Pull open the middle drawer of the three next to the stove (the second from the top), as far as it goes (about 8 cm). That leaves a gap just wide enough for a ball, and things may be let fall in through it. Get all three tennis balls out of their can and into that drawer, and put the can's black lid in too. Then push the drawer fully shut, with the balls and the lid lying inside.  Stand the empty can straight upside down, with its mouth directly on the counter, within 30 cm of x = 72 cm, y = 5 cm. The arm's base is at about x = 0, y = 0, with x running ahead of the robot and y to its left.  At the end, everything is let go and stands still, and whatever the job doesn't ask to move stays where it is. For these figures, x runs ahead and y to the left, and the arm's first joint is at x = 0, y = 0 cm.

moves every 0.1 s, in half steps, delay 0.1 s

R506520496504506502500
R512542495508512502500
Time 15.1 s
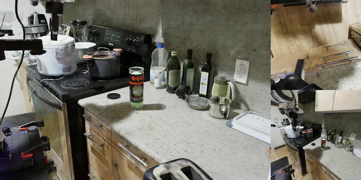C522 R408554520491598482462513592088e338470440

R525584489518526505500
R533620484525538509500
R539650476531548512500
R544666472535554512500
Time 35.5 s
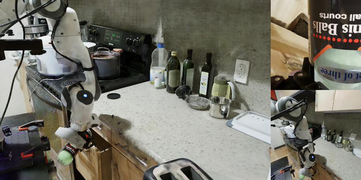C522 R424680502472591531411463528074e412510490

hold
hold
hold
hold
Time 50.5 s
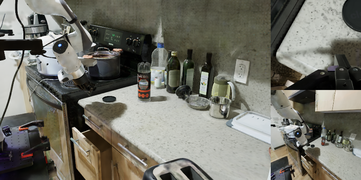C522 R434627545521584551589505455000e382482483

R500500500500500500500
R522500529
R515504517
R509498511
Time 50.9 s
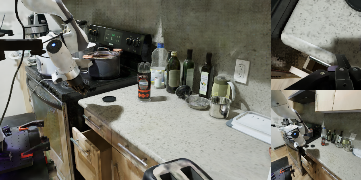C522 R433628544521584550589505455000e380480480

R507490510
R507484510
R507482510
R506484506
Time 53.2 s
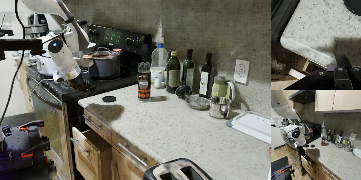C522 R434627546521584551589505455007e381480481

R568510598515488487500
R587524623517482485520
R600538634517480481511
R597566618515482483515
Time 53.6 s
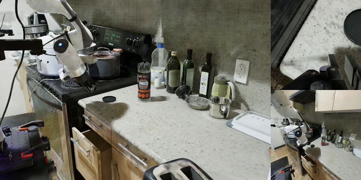C522 R441624558522578558591504459021e383483484

R588588599511486487506
R570598568505490490500
R553598547502492492500
R538580532500494492500
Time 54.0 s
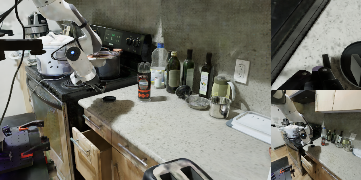C522 R451631570522574563593503464031e389492492

R531562524502496492500
R525546517502496492500
R521538515502498492500
R519530513502498494500
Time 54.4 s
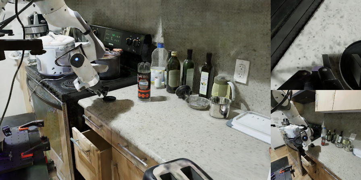C522 R453639572521575563594502465031e392497497

R517524513502498494500
R515522513502498494500
R515520511502498494500
R515520511502498494500
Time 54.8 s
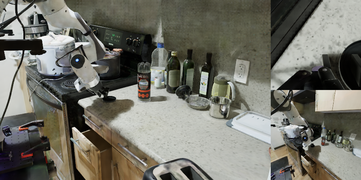C522 R453640572522575563594502465031e392499498

R515520511502498494500
R512520509502498494500
R508516506
R504510504
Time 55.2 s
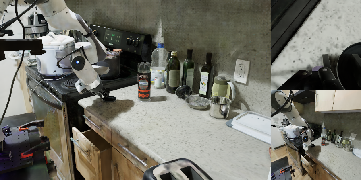C522 R455641573523573564594500466031e393500499

R500506500
R498506498
R498506498
R498506498
R502504504500500500469
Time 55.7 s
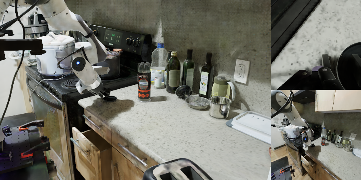C522 R455641574524573564594499466031e393501500

R507500512500498500469
R505502510500498500472
R502502508500498500481
R498502502500498502490
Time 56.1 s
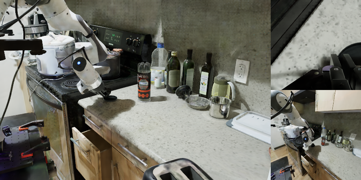C522 R457641575524572565594499466006e393501500

hold
hold
hold
R496490496
R494480496
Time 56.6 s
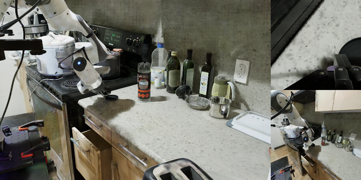C522 R457641575524572565594499467001e393501500

R492456492
R491434487
R489422485
R487414481
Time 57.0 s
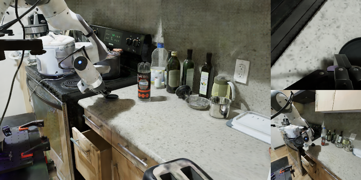C522 R457640576523572565595498469001e393501499

R485426481
R485442481
R485460481
R487470481
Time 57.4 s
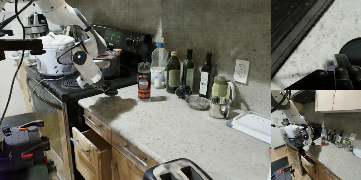C522 R457633576523572566595498469001e391497497

R489474481
R491472483
R493472488
R494476492
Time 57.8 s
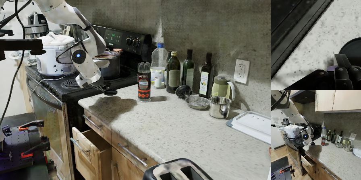C522 R456632574523573565595499468001e391495495

R496486496
R498496498
R500504500
R500508500
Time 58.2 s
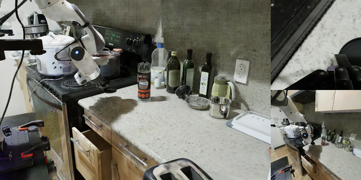C522 R455629573523572565594500467001e390493493

R502508502
R504506504
R504506504
R504506504
R504506504
R504506504
R504504504
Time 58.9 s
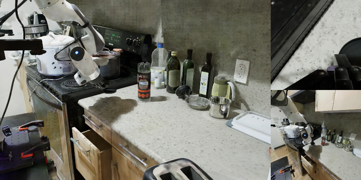C522 R455629573523573565594500467001e390493493

R504504504
R504502506
R504500504
R504500504
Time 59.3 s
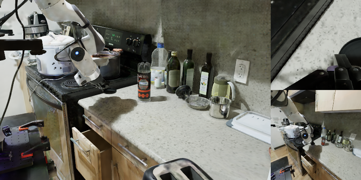C522 R455630573523573565594500467001e390493493

hold
hold
hold
hold
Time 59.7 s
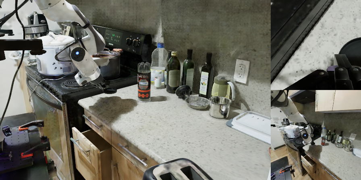C522 R455630574523573565594500467001e390493494

hold
R489496485498502500499
R480494473496504502499
R459488446494506504499
R440480422492508506499
R418466397492510508499
R401454380489510509499
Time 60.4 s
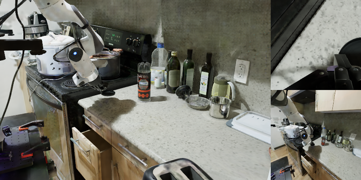C522 R452631568523575562594501465001e389491492

R390444367489510509499
R382440361489510509499
R380448357489512511499
R378458355489512511499
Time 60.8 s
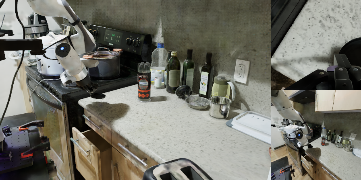C522 R440628551522581555591503459001e383483484

R390496363489514513499
R399530372489514513499
R428576402489512511499
R456612429492508508499
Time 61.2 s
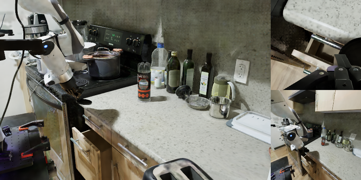C522 R426630532519586548588507452001e378477476

R486638461494506506499
R505660478492504504499
R519670489492504504499
R526674498490504501499
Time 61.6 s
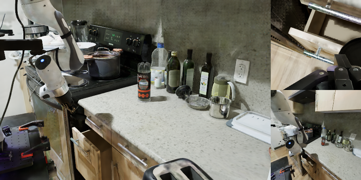C522 R421647525517588545585510448001e384485485

R538658508492502500499e545634617
R547640517492502498499e534628600
R560612530494500498499
R568588542
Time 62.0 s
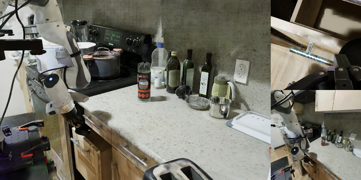C522 R425668526515590541584510447001e393502500

R564560542
R558540535
R539522516e505532516
R526510504e499516510
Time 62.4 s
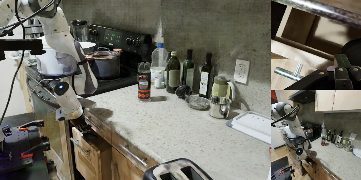C522 R433678532516589542584510447001e396512506

R512502497
R506500492
R502498494
R502498492
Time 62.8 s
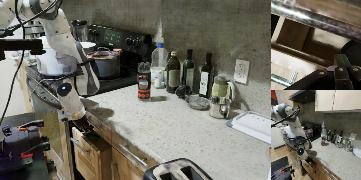C522 R435679533516589542584510447001e397514506

R502498494
hold
hold
hold
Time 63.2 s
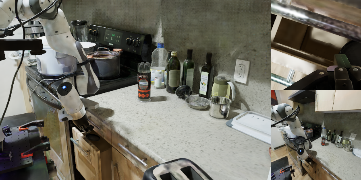C522 R436679532516590540584509446001e396514507

hold
hold
hold
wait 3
R500498500500500500519
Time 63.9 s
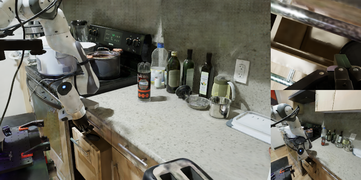C522 R436679532516590540584509446001e396514507

R500498500500500500519
R500496500500500500516
R500496500500500500508
R500494500
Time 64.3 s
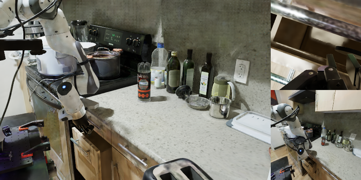C522 R436679532516590540584509446020e396514507

R500494500
R491494481498492498500
R482492461496484496500
R468492428492470494500
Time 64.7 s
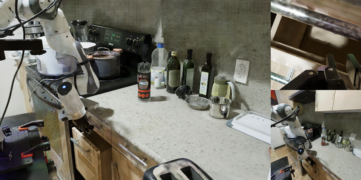C522 R436679531516590539585508447020e396514507

R456488403491458489500
R448492395491450489500e476476501
R446494395493446488500
R455520417495450490500
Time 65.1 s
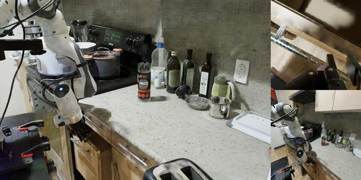C522 R431681515512593534594500465020e394515508

R466548438497454490500
R478576463496462492500
R489596475496468494500
R499592488498474494500
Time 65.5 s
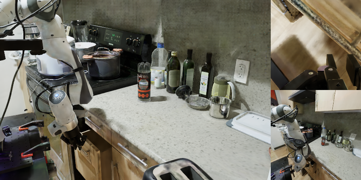C522 R427686507509594532598497481020e393518511

R506582494500480494500
R510556501502486494500
R510532503502490494500
R510514507504492494500
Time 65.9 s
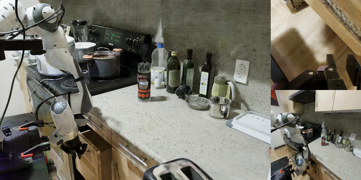C522 R426697505507595531599496489020e394529514

R508504508504494494500
R506500508504496494500
R504500506504496496500
R502500504504496496500
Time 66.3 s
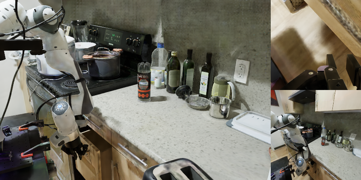C522 R427698505507595531599495491020e393530515

hold
hold
hold
R496500498
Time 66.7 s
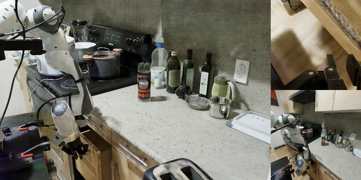C522 R427698506508594533600494492020e394531515

R496498498
R496498500
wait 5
R508498508506502498500
R515496513512502497500
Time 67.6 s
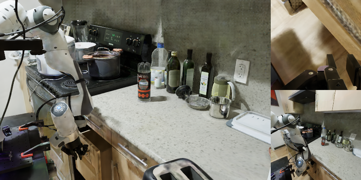C522 R427698506508594533600494492020e393531515

R529496522518502495500
R539496524522500493500
R550498531529500492500
R568496544535502490500
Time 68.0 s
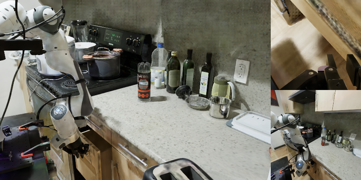C522 R429698509510591540599493492020e394531515

R577496551539502488500
R583494555541502486500
R585492555541502486500
R585492553541504486500
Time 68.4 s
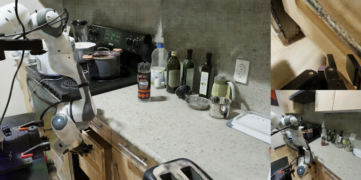C522 R435697514513581557599491491020e400535512

R577492547535504488500
R570494540531504488500
R560494536525502489500e548520465
R554496531521502491500e544518466
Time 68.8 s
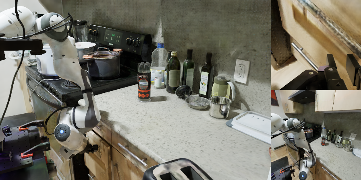C522 R441697518516572568599488489020e405538509

R550496531520504493500
R548496531520504495500
R546496531518504495500
R546496531518502495500
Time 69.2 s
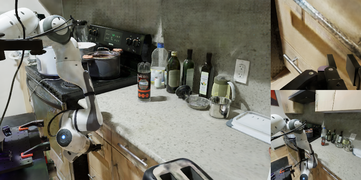C522 R445696521519566573598486487020e409540507

R546494531514502495500
R550492533514504495500
R550492533512504497500
R550490533510504497500
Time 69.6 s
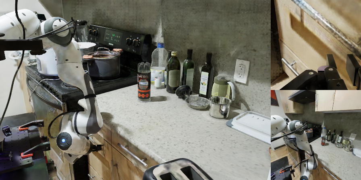C522 R446696521520563575598485487020e410542506

R550490533510504497500
R548490533510504497500
R548490533510504497500
R548490533510504497500
R548490533510504497500
R548490533510504497500
R514492509496502502500
R479494485482500505500
R460476472463500512510
R438456460449500517510
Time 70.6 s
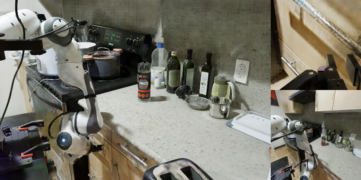C522 R445697520519565573598485487021e409540506

R430404468449500517537
R431358478455502517529e419310485
R441340483465504516540e426308464
R451340481473504512540
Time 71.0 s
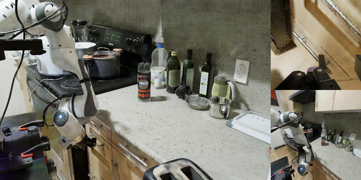C522 R436685516515583554599488492049e399522508

R465368478481504511538
R473398478485504509530
R481438481490504507521
R489466485492504506512
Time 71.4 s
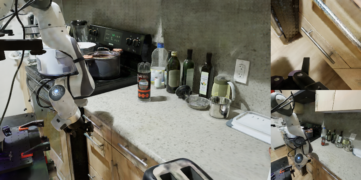C522 R432670515513587548599490492079e393505503

R493484488494502506500
R499492490494502506500
R500494492494502506500
R502494494494502506500
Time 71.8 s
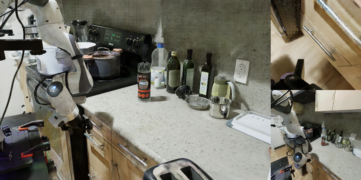C522 R431668514513587547599490491087e392502501

R504492498
R506492502
R506494504
R506498504
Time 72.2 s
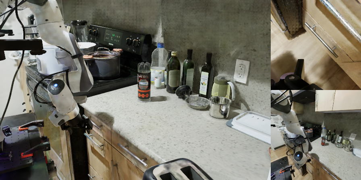C522 R431667513511589545599492491087e391501501

R504502502
R502504500
R500506498
R500506498
